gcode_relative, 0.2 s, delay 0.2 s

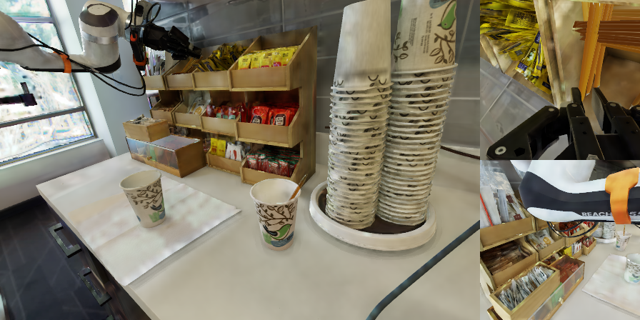R 767 163 368, 58 -68 -44, 42 72 -56, 18. Camera 213 -511 335, 66 64 -39, 66 -74 -11

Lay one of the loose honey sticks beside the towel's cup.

G91 G1 X2.9 Y0.2 Z0.0 A0.0 B0.0 C0.0 S18.7
